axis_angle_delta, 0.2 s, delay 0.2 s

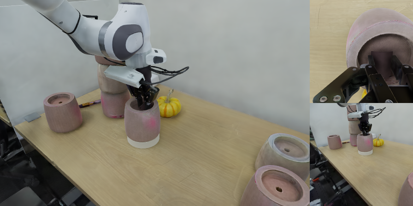R 562 38 159, 9 -1 -100, 2 100 0, 31. Camera 76 -368 556, 69 50 -52, 59 -81 0

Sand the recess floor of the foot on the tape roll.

position: 0.9 0.2 0.5; rotation: -0.14 0.96 -0.26 0.6; gripper: 0.0
